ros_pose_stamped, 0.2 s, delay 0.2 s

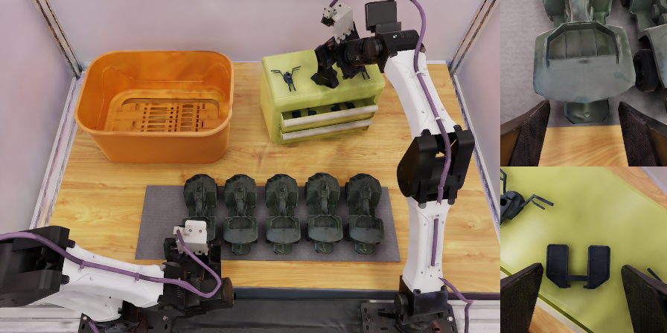R 541 -156 214, 52 57 -64, 72 -69 -3, 76. L 149 156 43, 91 -3 -42, -4 -100 -3, 67. Camera -183 21 969, 51 2 -86, 1 -100 -1
right_pose: {position: {x: 0.5407, y: -0.1559, z: 0.2138}, orientation: {x: -0.835, y: -0.350, z: -0.385, w: 0.180}}
right_gripper: {position: 0.0755}
left_pose: {position: {x: 0.1492, y: 0.1561, z: 0.0432}, orientation: {x: 0.842, y: -0.025, z: 0.539, w: 0.001}}
left_gripper: {position: 0.0666}

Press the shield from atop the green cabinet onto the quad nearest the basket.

right_pose: {position: {x: 0.5434, y: -0.1513, z: 0.2172}, orientation: {x: -0.833, y: -0.342, z: -0.399, w: 0.171}}
right_gripper: {position: 0.0769}
left_pose: {position: {x: 0.1492, y: 0.1544, z: 0.0419}, orientation: {x: 0.840, y: -0.025, z: 0.542, w: 0.010}}
left_gripper: {position: 0.0662}
